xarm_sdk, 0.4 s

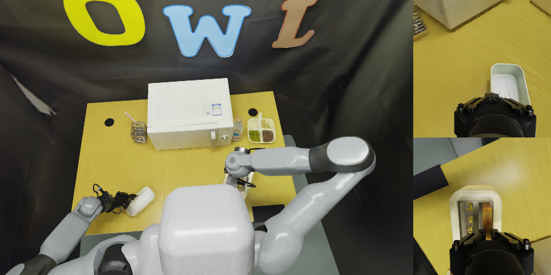R 333 -182 210, 17 -7 -98, 35 94 0, 12. L 302 318 41, 35 -49 -80, -76 -65 7, 1. Camera 1 -41 1356, 42 -2 -91, -7 -100 -1
right.set_servo_cartesian([333.3, -182.2, 209.9, -179.9, 10.5, 159.3])
right.set_gripper_position(110)
left.set_servo_cartesian([302.3, 318.3, 40.8, 175.3, -36.8, -46.9])
left.set_gripper_position(13)

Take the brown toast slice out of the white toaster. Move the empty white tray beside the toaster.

right.set_servo_cartesian([334.6, -181.8, 234.3, -180.3, 10.7, 159.2])
right.set_gripper_position(0)
left.set_servo_cartesian([302.1, 315.1, 46.9, 175.2, -36.9, -46.9])
left.set_gripper_position(0)
